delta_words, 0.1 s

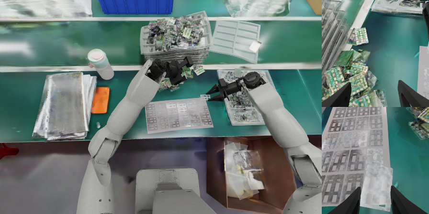R 286 650 310, -80 58 -14, -12 8 99, 37. L 130 573 401, 67 66 34, 33 15 -93, 59. Camera 715, 2 94 35, 100 -2 0

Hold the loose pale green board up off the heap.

R right 3 up 20 away 14 tipaway 1 cw 1 tipleft 1 close 7 L right 17 away 13 tipnear 2 ccw 4 open 1
